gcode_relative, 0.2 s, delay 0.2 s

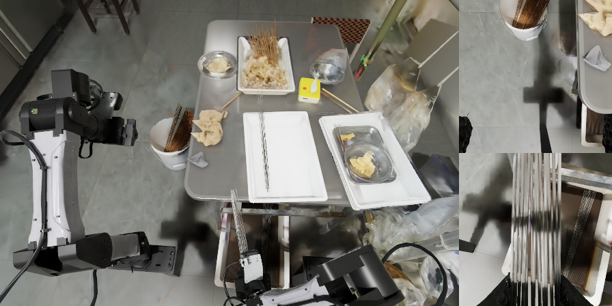R -8 -25 7, 61 19 -77, 25 -97 -4, 30. L 272 355 317, 46 0 -89, -1 -100 0, 94. Camera -89 24 865, 51 4 -86, 7 -100 0

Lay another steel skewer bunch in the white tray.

T1 G91 G1 X49.8 Y-9.2 Z22.6 A-0.1 B1.2 C-1.6 S0.0
